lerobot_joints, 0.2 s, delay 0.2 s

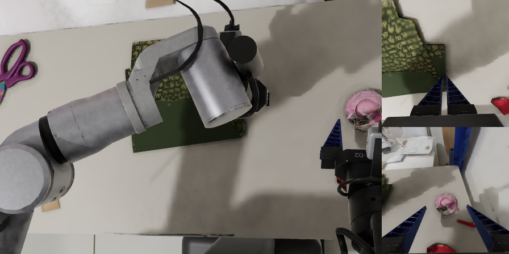R joints 23 -22 -10 -144 -23 61 -82, 334 -319 63, 79 -1 -62, -2 -100 -1, 103. L joints -99 8 -87 -50 98 75 26, 374 -90 28, 0 0 -100, -2 -100 0, 12. Camera 296 -211 839, 4 26 -96, 1 -97 -26
{"right_j1.pos": 23.2, "right_j2.pos": -22.2, "right_j3.pos": -10.1, "right_j4.pos": -143.7, "right_j5.pos": -23.4, "right_j6.pos": 61.4, "right_j7.pos": -82.3, "right_grip.pos": 100, "left_j1.pos": -98.7, "left_j2.pos": 8.1, "left_j3.pos": -87.4, "left_j4.pos": -50.4, "left_j5.pos": 98.1, "left_j6.pos": 75.2, "left_j7.pos": 26.5, "left_grip.pos": 11}

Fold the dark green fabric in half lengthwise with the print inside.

{"right_j1.pos": 23.2, "right_j2.pos": -22.2, "right_j3.pos": -10.1, "right_j4.pos": -143.7, "right_j5.pos": -23.4, "right_j6.pos": 61.4, "right_j7.pos": -82.3, "right_grip.pos": 100, "left_j1.pos": -100.5, "left_j2.pos": 10.9, "left_j3.pos": -86.7, "left_j4.pos": -54.2, "left_j5.pos": 99.1, "left_j6.pos": 76.7, "left_j7.pos": 21.2, "left_grip.pos": 22}
